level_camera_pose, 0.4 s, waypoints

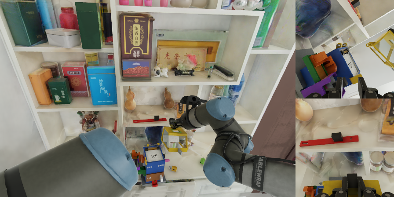R 147 485 595, -29 73 62, 96 21 20, 17. L -95 616 512, 90 20 38, 36 -84 -40, 27. Camera 817, 2 50 87, 100 -3 0
R537621399471573562596521520017 L476654378590520538536416460027

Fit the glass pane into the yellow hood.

R512631404484580558598507518000 L476654378590521538536416460028
